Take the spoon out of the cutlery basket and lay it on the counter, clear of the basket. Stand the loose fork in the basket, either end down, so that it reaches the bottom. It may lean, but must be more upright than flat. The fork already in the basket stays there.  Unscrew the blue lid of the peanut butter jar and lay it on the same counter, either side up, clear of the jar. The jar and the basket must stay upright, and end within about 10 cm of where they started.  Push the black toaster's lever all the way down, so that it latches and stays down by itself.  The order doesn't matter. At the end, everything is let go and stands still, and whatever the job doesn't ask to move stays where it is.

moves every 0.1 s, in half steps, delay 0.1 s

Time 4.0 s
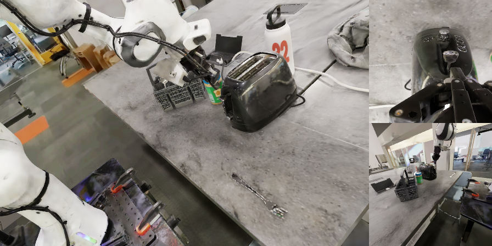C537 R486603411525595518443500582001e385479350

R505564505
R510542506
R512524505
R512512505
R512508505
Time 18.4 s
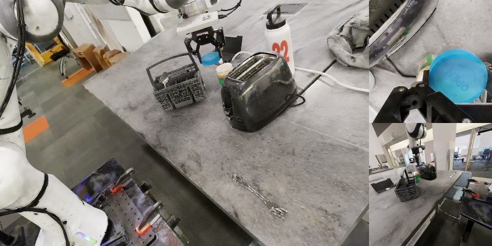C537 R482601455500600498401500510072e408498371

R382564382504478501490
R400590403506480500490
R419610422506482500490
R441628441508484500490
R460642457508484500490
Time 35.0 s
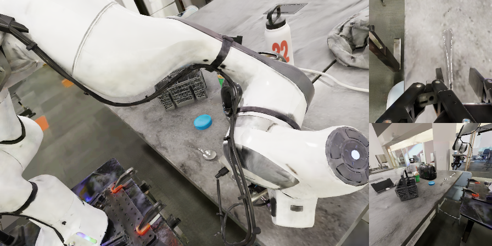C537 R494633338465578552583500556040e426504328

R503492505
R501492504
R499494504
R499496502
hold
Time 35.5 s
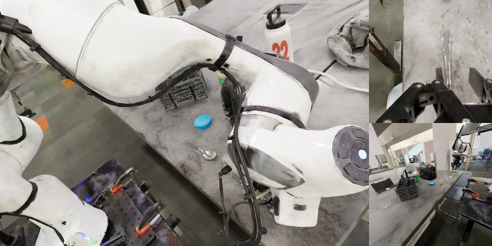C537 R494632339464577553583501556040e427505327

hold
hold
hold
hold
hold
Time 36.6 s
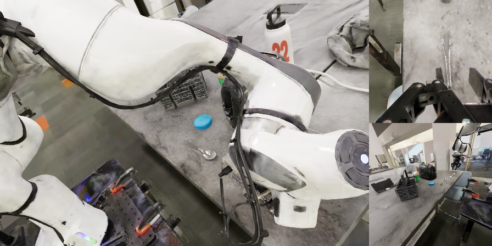C537 R493634340463576554584501555040e428507327

R491584506
R491576505
R496562499
R499548496500498494500
R503538495500498492500
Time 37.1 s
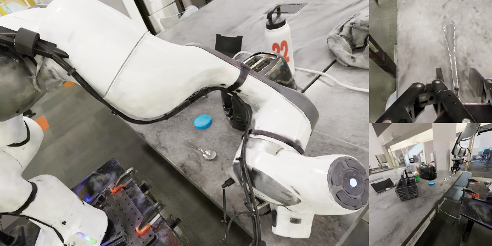C537 R491646342463575555585503553040e432512327

R507534494500496492500
R507526494498496492500
R509518494498496492500
R507514494498496492500
R507514494498496494500
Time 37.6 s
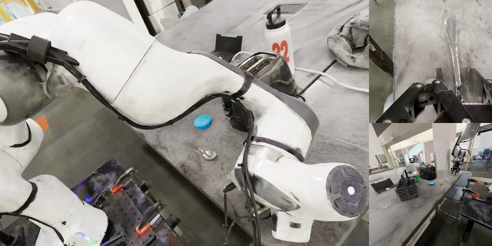C537 R492649342464575555585502553040e433514327

R505514495498496494460
R504514493498496494460
R502514493498496494462
R498514492499498496472
R494516493499498498482
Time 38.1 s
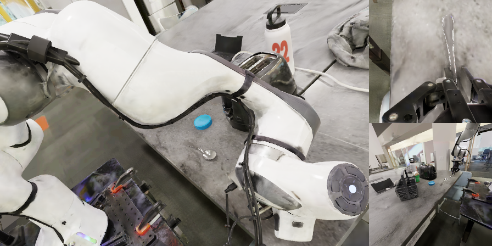C537 R493649342465576555584500554009e433514327

R492514494498498499492
R492512494498498499494
R492512494498498499494
R492512494498498499494
R492512494
R492512494
R492512494
R492512494
R492512494
R492512494
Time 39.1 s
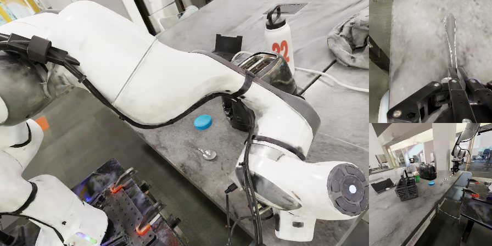C537 R493649342465576555584500554006e432513327

R492494494
R492474494
R486444508500492494494
R480414524504486491494
R459388565509468479494
R440370603515454469494
R420364629519442464494
R410366638520438459494
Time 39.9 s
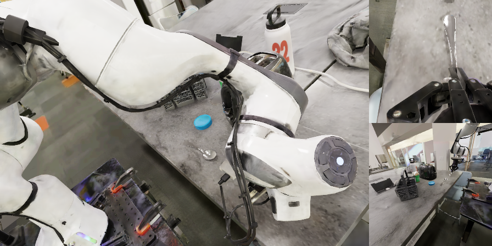C537 R491637354465576555572484568006e426505330

R404372635520436457494
R405376631521436455494
R405378627521438455494
R407380626523438455494
R409380626523440455494
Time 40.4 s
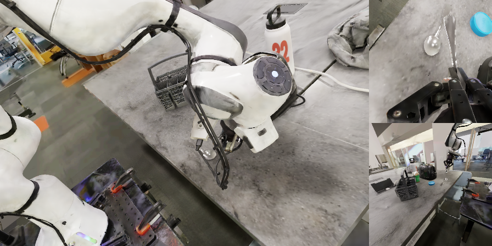C537 R479620378463577552535460585006e412491337

R409382626523440455494
R411388625525440454494
R411394625524440452494
R411406625524442450494
R409416624523444448494
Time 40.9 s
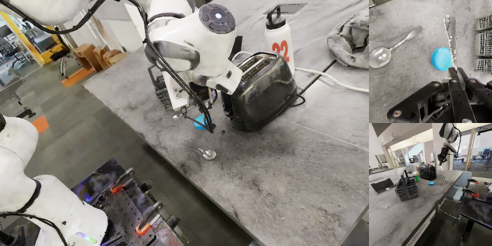C537 R465600408465579550482442579006e394481344

R407426624523444446494
R405434625522446444494
R405444625524446442494
R404452623523448440494
R404460623525450439494
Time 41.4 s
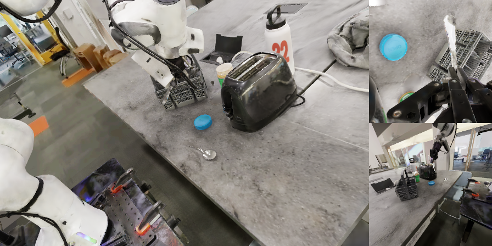C537 R451591436475582552437446555006e380477348

R404466621525450438494
R406470622525450438494
R408470622525450438494
R411470623525450438494
R414470627525450438494
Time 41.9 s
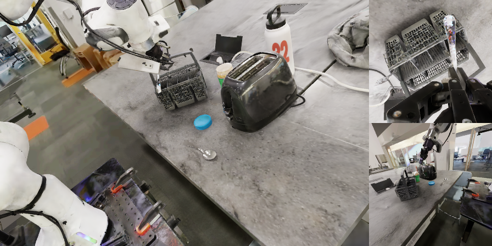C537 R434587462489580559407470523006e373476352

R423482624524454442494
R432492624522456449494
R459506602516470467494
R484518581511482480494
R504514553508492492494
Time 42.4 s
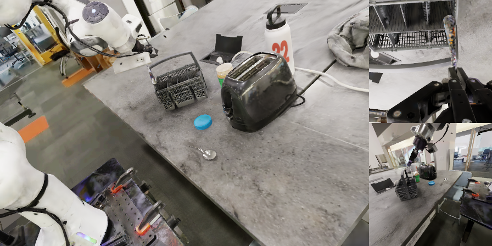C537 R420587481497575566400498498006e374478357

R511504534505496497494
R508492523506498498494
R503482518506498498494
R502478514505498497494
R501478512
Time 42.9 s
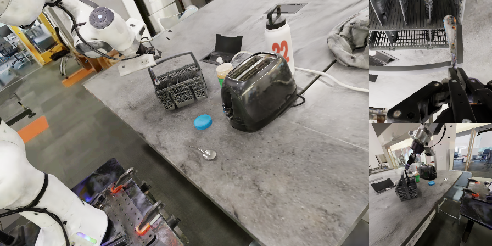C537 R422590484497575566400499497006e378480361

R501482510
R498488507
R496494501
R496496499
R495498497
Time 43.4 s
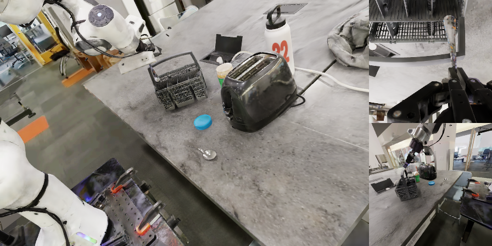C537 R422588485497574568400500496006e378480361

R497498497
R499498496
R501498496
R501498496
R501500496
R499500496
